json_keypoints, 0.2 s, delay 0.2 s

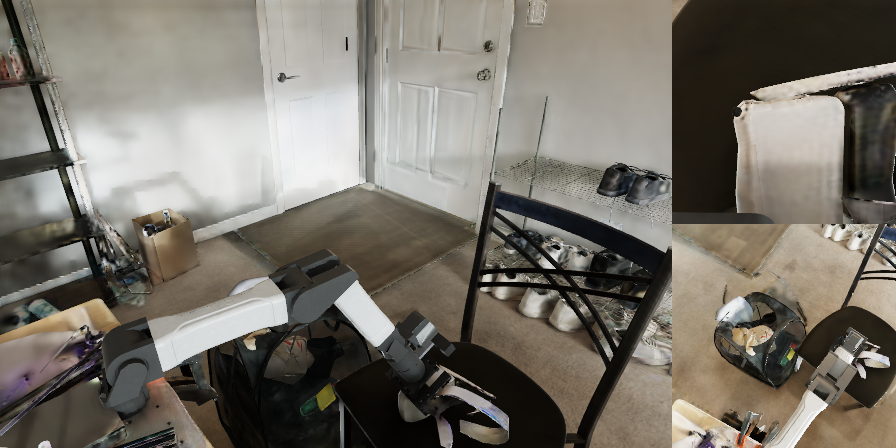R 543 -111 -267, 52 -11 -85, -20 -98 1, 74. Camera -71 -559 564, 59 68 -44, 74 -67 -4
{"arm": {"points": [480.9, -97.5, -164.8, 552.1, -64.6, -267.1, 533.5, -156.7, -266.5]}}

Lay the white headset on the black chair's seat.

{"arm": {"points": [458.4, -92.4, -93.1, 532.0, -60.5, -193.9, 513.4, -152.2, -193.1]}}
